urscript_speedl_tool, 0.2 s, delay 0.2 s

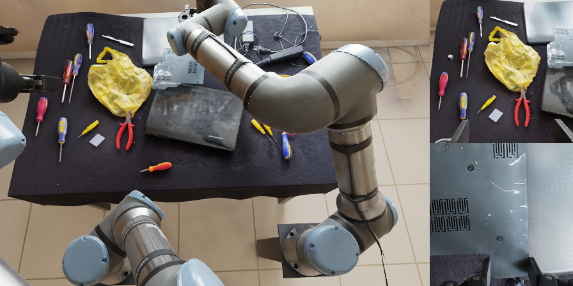R -21 869 693, 0 100 2, 10 -2 100, 44. L -395 539 335, -2 89 46, 100 1 3, 88. Camera 953, 0 94 35, 100 0 0

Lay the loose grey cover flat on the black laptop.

speedl(in_tool([-0.111, -0.192, 0.026, -0.03, 0.00, 0.19]), a=5) # right
rq_move(243) # right
speedl(in_tool([0.000, 0.000, 0.000, 0.00, 0.00, 0.00]), a=5) # left
rq_move(0) # left
